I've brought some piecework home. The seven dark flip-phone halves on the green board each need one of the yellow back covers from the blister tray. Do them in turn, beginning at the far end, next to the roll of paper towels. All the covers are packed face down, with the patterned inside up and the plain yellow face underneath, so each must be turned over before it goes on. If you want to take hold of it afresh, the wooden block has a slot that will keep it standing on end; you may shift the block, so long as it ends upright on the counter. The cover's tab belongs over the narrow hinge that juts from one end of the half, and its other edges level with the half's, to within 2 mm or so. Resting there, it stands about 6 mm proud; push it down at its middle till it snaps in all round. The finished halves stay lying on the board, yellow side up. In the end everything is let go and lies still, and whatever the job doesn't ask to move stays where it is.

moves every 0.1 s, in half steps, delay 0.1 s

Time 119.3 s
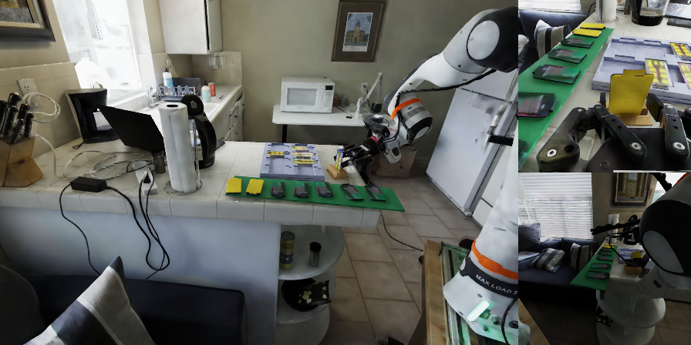C527 R575603472409540488488501599058e632496391

R501512504500498503460
R498510504500498500460
R498510504500498500460
R499510506500498500460
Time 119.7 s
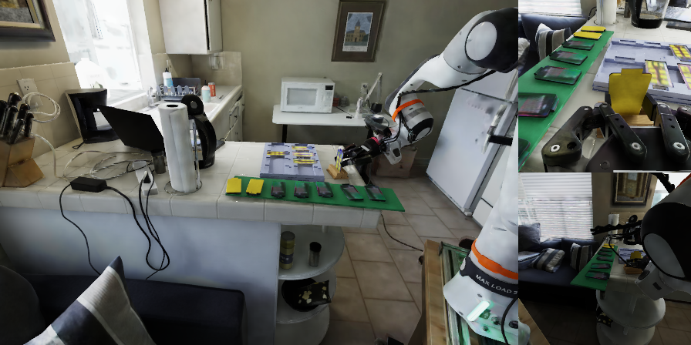C527 R575602472408539488488501599048e632496391

R499510506
R499510506
R499510506
R499510506
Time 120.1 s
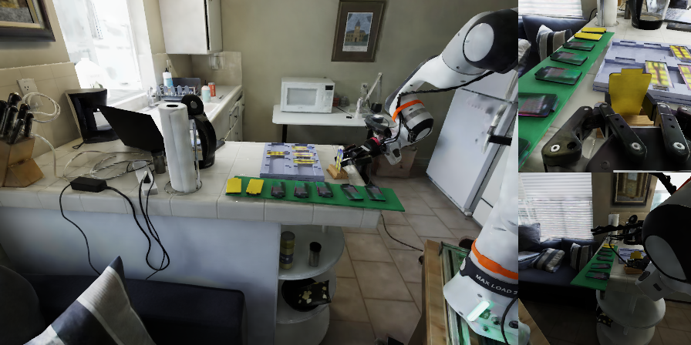C527 R575602472408537488487501599048e631496392

R499490506
R498468504
R498438504
R497408502
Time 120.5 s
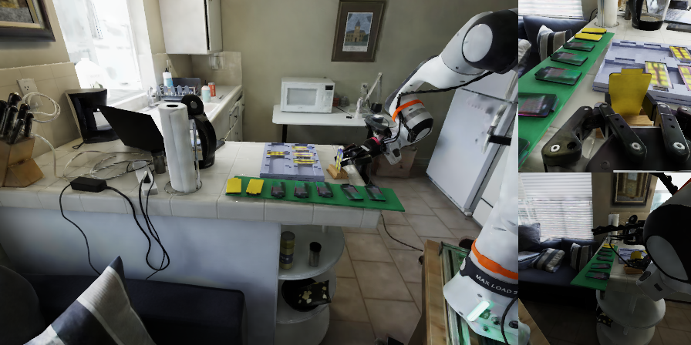C527 R575602472408537488487501599048e632496391

R493410497501500487490
R490422493501500477490
R479440485503500463490
R472452481503498453490
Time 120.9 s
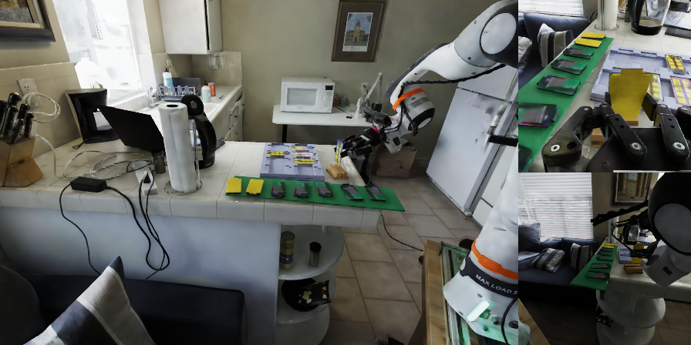C527 R574593473410543487485500599048e636493386

R466458480506496447490
R462460481508496445490
R461466484510498446490
R461472486513498446490
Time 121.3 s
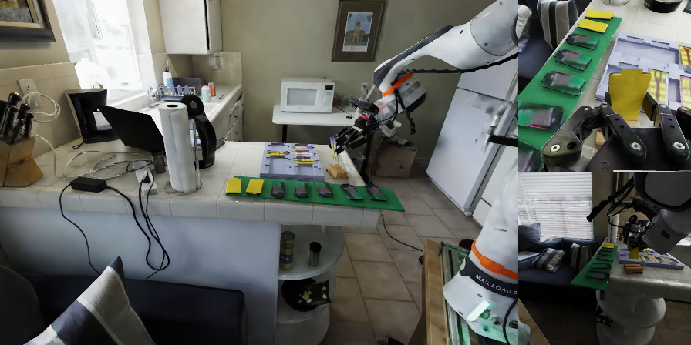C527 R569590471423562484481501598048e640491378

R460480485513498446490
R456484487513496446490
R455488488514496448490
R453490489517494448490
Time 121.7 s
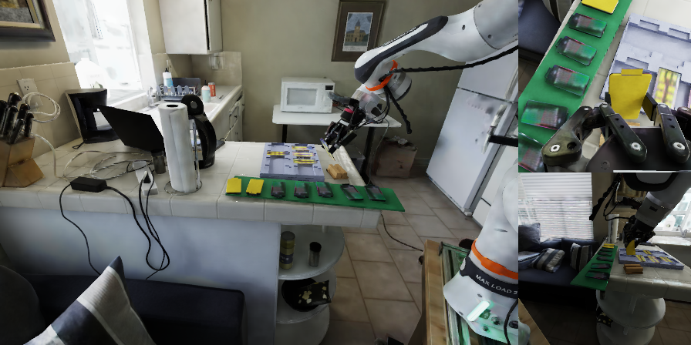C527 R560589466447584485475502597048e639490375

R451498493520492449490
R448502496521490450490
R445508495521488450490
R444508494522484452490
